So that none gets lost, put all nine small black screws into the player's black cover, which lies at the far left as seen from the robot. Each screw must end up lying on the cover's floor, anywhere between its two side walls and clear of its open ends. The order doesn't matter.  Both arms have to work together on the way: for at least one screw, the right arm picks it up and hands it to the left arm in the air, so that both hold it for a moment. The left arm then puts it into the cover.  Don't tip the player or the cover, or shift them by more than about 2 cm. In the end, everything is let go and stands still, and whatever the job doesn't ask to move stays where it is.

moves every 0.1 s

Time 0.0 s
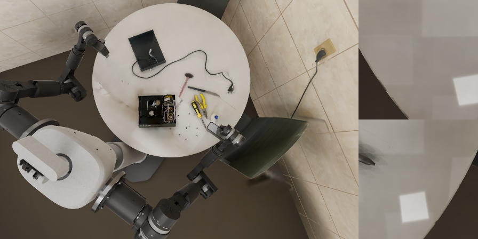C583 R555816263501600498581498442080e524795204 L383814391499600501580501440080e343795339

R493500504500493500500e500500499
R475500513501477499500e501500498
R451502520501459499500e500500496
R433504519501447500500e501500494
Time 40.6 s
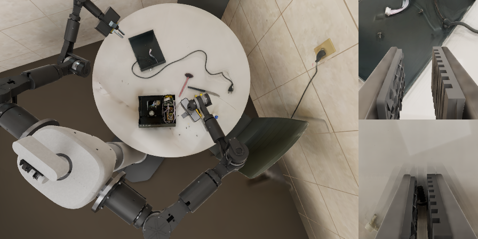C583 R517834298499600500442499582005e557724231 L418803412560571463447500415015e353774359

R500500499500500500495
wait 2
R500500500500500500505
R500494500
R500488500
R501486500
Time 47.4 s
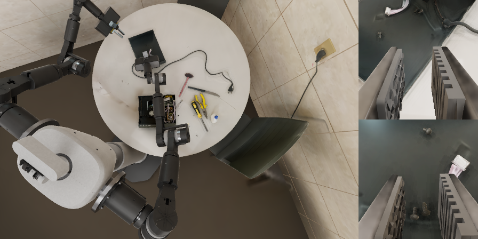C583 R450824393484564575598501520018e486763256 L418803412560571463447500415015e353774359

R513476502501501501500e521497500
R517467500502501502500e532495499
R517464494501499502500e540492498
R516464483498498501500e548487496
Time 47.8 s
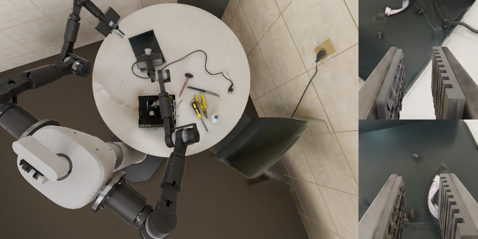C583 R454810390481563575598506519018e499760255 L418803412560571463447500415015e353774359

R513469470495498501500e553483494
R510479456493497500500e557478491
R511492438489496498500e560474487
R516506421484496497500e561469483
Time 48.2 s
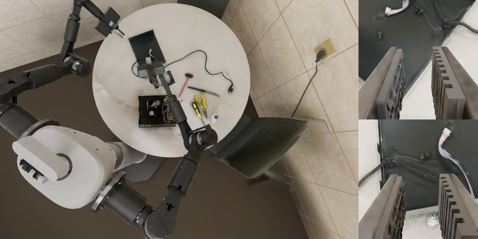C583 R456804367477574563597511523018e523751250 L418803412560571463447500415015e353774359

R523518405480498495500e560465480
R532525394478500493500e555464477
R539527387477501492500e551464474
R546526384476503491500e546464472
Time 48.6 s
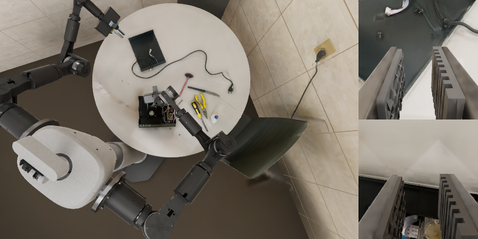C583 R465814325482591537598511519018e543739242 L418803412560571463447500415015e353774359

R548520387477505491500e539466473
R545513396479505491500e532469474
R539507413483504491500e524475478
R530502434488503493500e517482483
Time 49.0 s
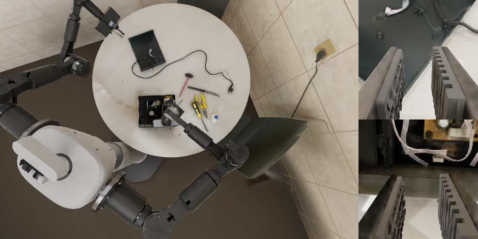C583 R484821277497600505600502509018e556726231 L418803412560571463447500415015e353774359

R517500463493502497500e510489489
R507499487497501499500e504496496
R502500498
hold
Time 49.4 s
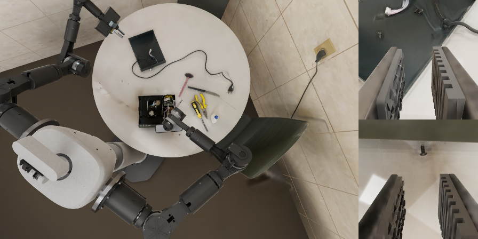C583 R487821271499600500600501508018e559724229 L418803412560571463447500415015e353774359

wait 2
R500503498
R500507496
R500511497
R500513498
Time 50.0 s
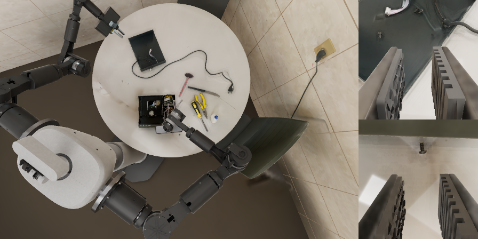C583 R488823270500600500600500508018e559725229 L418803412560571463447500415015e353774359

R499514499
R500515499
R500515499
R499514499e497503503
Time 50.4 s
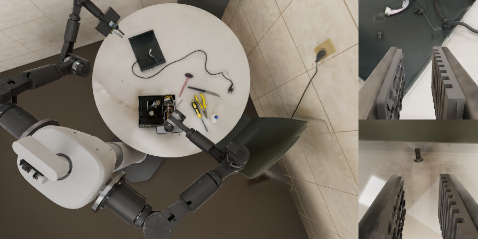C583 R488829270500600500600500507018e558728228 L418803412560571463447500415015e353774359

R499512499e497501503
R501509500
R500507500
R500504499
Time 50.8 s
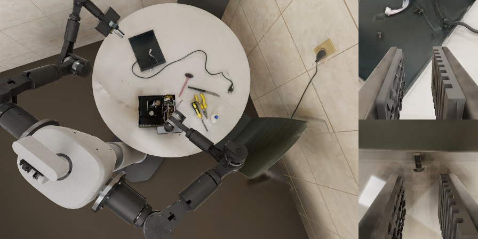C583 R488833269500600500600500507018e557729229 L418803412560571463447500415015e353774359

R499503499
R499501506
R499500512
R499501508
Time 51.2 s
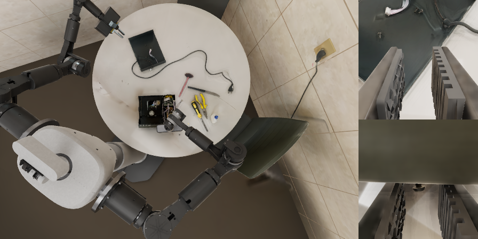C583 R488834272500600500600500507018e557730230 L418803412560571463447500415015e353774359

R499502502
hold
R500501500
R500501500500500500495
R500501500500500500495
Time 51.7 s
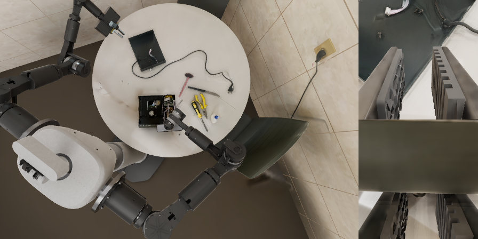C583 R488834272500600500600500507015e556730231 L418803412560571463447500415015e353774359

R500500500500500500493
R500500500500500500493
R500500500500500500495
R500500500500500500495
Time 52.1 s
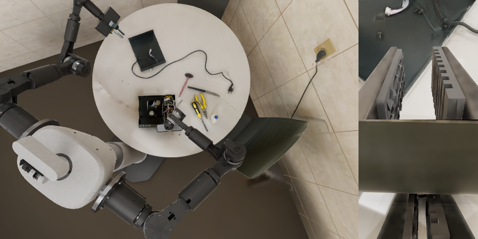C583 R488834272500600500600500507004e556730230 L418803412560571463447500415015e353774359

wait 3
R500499500500500500505
R500497500
R500498494
R501499488
R500494492
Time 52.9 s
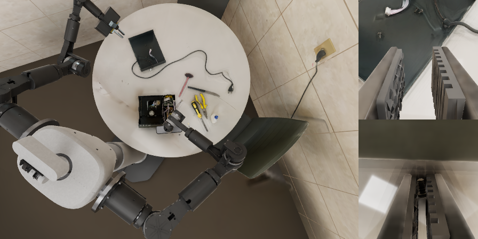C583 R487834270499600500600501508004e557730230 L418803412560571463447500415015e353774359

R501488498
R501485501
R501485501
R500486501e501484503
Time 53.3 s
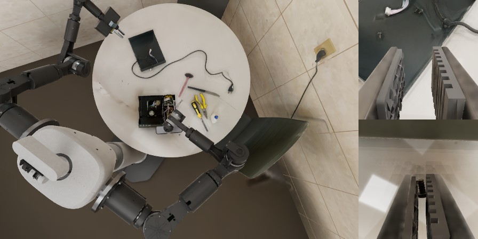C583 R487828269499600500600501507004e558726230 L418803412560571463447500415015e353774359

R500491501e500487503
R502490501
R501487500
R500486501
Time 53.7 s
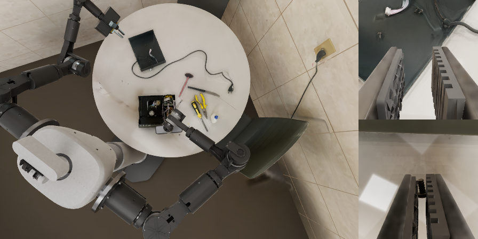C583 R487823269499600500600501508004e558722230 L418803412560571463447500415015e353774359

R500485501
R501485501
R501491501
R501497501
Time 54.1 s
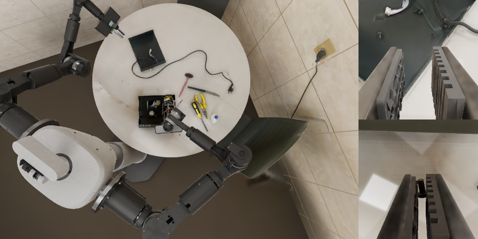C583 R487819269499600500600501508004e559719230 L418803412560571463447500415015e353774359

R500499500e499494502
Re499494502
hold
hold
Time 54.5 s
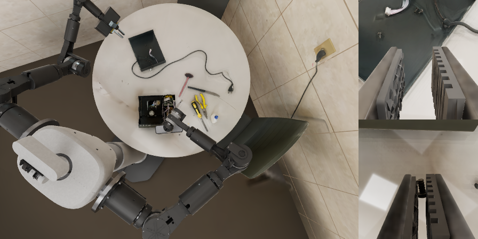C583 R488818269500600500600500507004e558718231 L418803412560571463447500415015e353774359

hold
R496500508502499501500e498501502
R486500532507497503500e493508508
R472498562513495506500e485518516
R458493589518494508500e477528522
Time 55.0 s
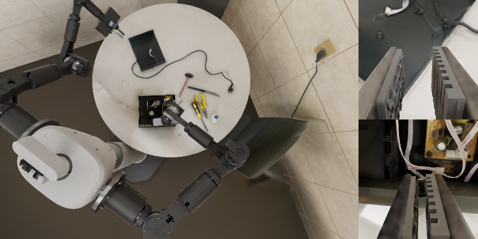C583 R480817289494599515599504513004e554723235 L418803412560571463447500415015e353774359

R449486609523494509500e468536527
R444478618526494510500e461541528
R446471623527495510500e453545528
R453467620526497509500e446547526
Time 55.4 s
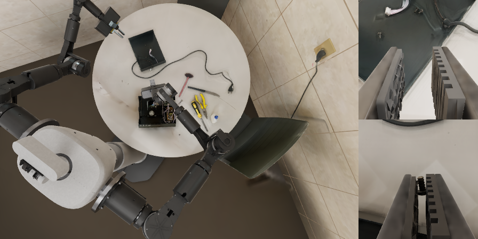C583 R463808335481586547597508524004e541737245 L418803412560571463447500415015e353774359

R464472611523500507500e439547523
R475483597520503505500e435544519
R484498578515505503500e434539514
R489515559510505501500e434533509
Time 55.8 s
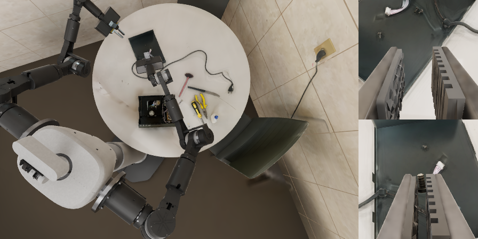C583 R455801382480564574597503523004e512756253 L418803412560571463447500415015e353774359

R488531540506504500500e437527505
R487541523502504500500e443521502
R482546510498502500500e449515501
R479543501497500500500e457510500
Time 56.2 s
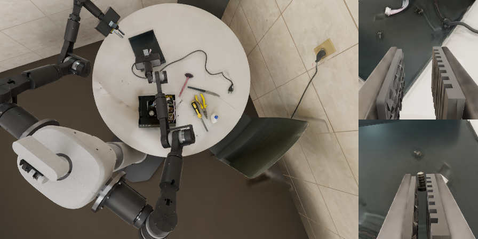C583 R451817392485562577598499520004e490765254 L418803412560571463447500415015e353774359

R479534496498500500500e470507499
R486521496e482503499
R493507498e493501500
R497500500
